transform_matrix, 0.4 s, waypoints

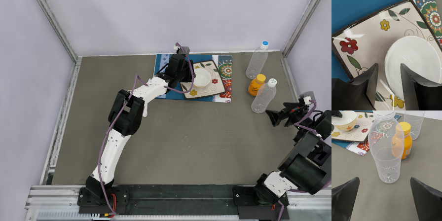R 323 -406 130, 90 41 -14, 41 -91 -8, 86. L 560 -63 64, 72 -48 -50, -36 -88 32, 37. Camera -162 10 959, 50 5 -86, 1 -100 -5
right matrix: 0.159 0.406 0.900 0.323 -0.013 -0.911 0.413 -0.406 0.987 -0.077 -0.140 0.130; gripper: 0.086
left matrix: 0.593 -0.356 0.723 0.560 0.056 -0.877 -0.478 -0.063 0.804 0.323 -0.500 0.064; gripper: 0.037

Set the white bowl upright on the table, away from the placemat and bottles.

right matrix: 0.105 0.425 0.899 0.325 0.038 -0.905 0.423 -0.408 0.994 -0.010 -0.111 0.146; gripper: 0.087
left matrix: 0.592 -0.344 0.729 0.565 0.075 -0.877 -0.475 -0.061 0.803 0.335 -0.493 0.062; gripper: 0.036
